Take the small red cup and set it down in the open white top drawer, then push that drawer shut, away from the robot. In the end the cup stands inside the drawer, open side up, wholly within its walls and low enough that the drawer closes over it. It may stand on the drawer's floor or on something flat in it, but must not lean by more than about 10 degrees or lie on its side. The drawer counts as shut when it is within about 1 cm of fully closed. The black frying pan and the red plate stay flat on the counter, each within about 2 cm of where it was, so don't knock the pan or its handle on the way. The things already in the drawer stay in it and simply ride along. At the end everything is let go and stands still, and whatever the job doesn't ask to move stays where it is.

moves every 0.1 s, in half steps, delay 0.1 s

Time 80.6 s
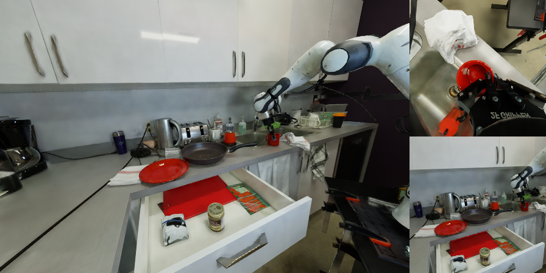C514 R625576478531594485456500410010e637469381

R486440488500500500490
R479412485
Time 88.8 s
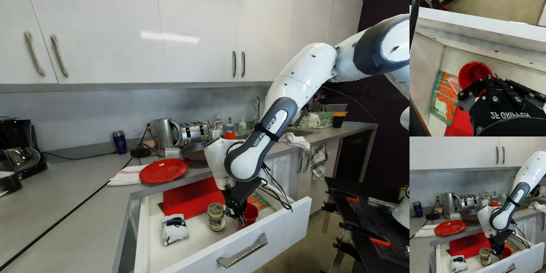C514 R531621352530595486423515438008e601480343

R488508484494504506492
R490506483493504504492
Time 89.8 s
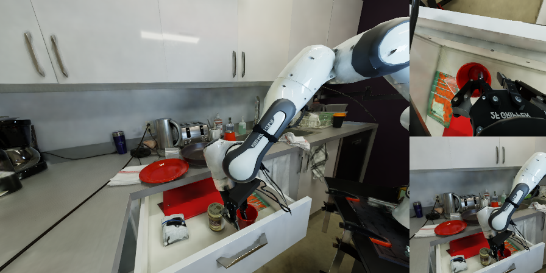C514 R529621351528595485422513439045e601481343

R506386494
R512368493
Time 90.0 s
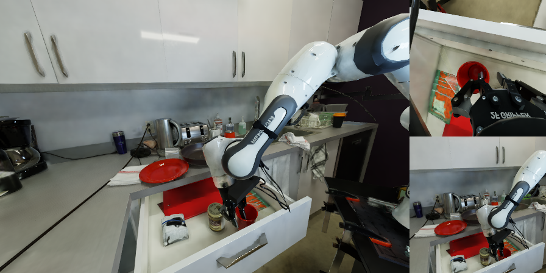C514 R528616351527595485422513439045e602479343

R516362492
R524366493
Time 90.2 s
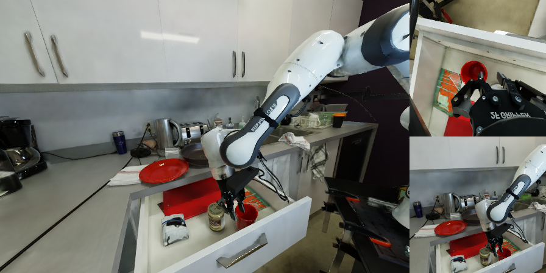C514 R526605351527595485422512438045e606474343

R526406493
R529446494
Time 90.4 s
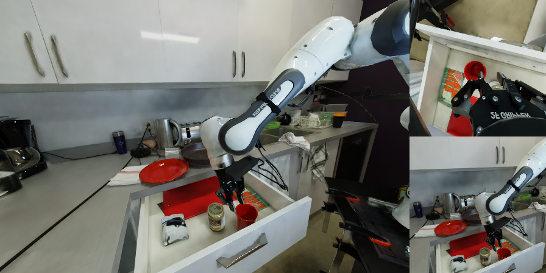C514 R526598351526595484422511438045e608471342

R529480494
R529496494
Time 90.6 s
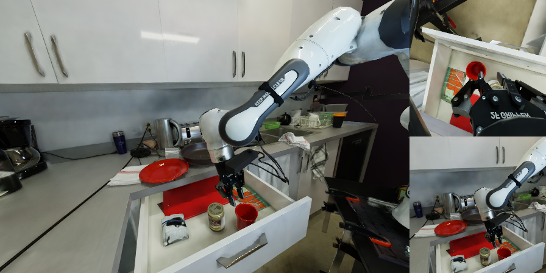C514 R526593351526595484422511438045e610469342

R527500495
R520496495
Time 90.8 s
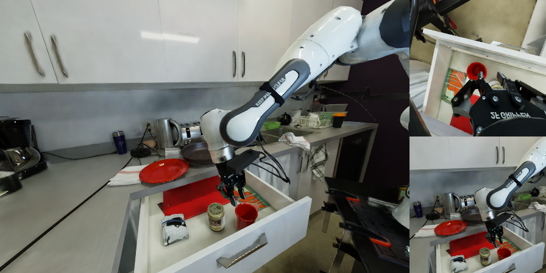C514 R528594350527595484422512438045e610468342

R511490495
R503488498
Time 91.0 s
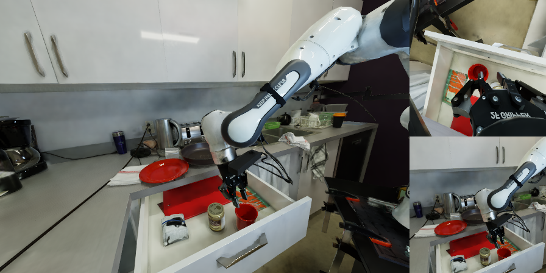C514 R530594350528595483422512439045e611468342

R499490498
R499496498
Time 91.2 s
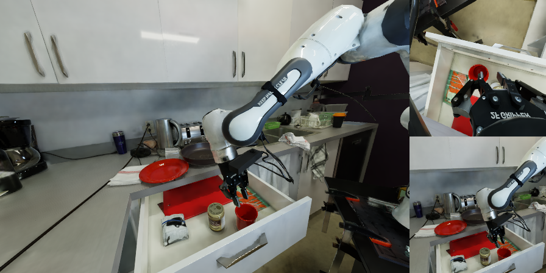C514 R530593350528595483422512439045e612467342

hold
R499504498
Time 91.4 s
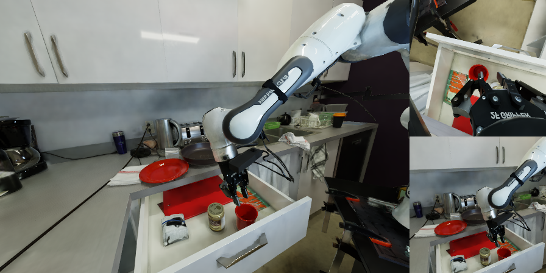C514 R530593350527595483422512439045e612466342

R497504499
R497504502
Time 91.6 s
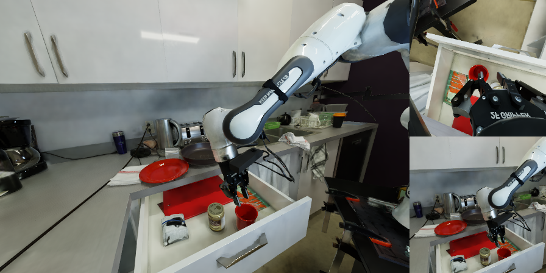C514 R530593350527595483422512439045e612466342

R497504502
R497504502
R497504502
R496504500
R496504500
R495502477509502506500
R497502453516504511500
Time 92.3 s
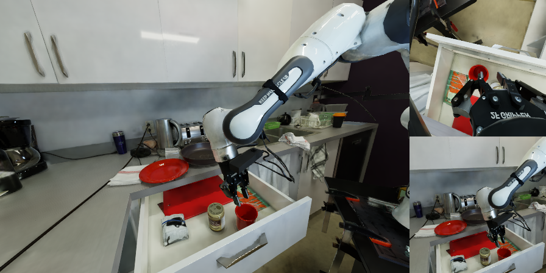C514 R530593350527595483421512439045e612466342

R499500426528504518500
R506494410535504523500
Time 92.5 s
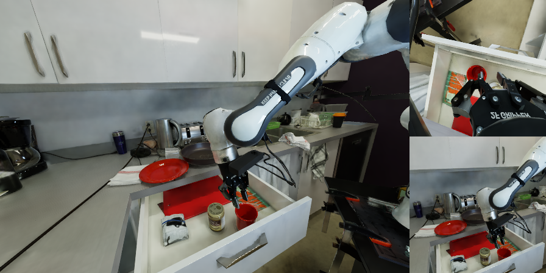C514 R528594346524596485420511441045e612466340

R513488429533502520500
R518482433538502524500
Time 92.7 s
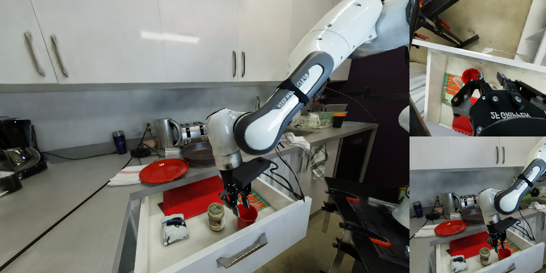C514 R527595339520598491418511444045e614464336

R517480440540504527500
R516482438545504531500
